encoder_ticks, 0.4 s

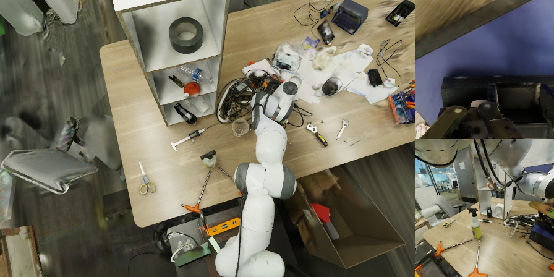R joints -20 55 -15 -72 19 134 5, 685 -397 122, 13 -7 -99, 69 72 4, 36. Camera 239 118 1427, 26 -8 -96, -25 -97 2
1825,2672,1876,1229,2259,3571,2105,36

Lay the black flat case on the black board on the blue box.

1830,2668,1873,1222,2256,3577,2108,54
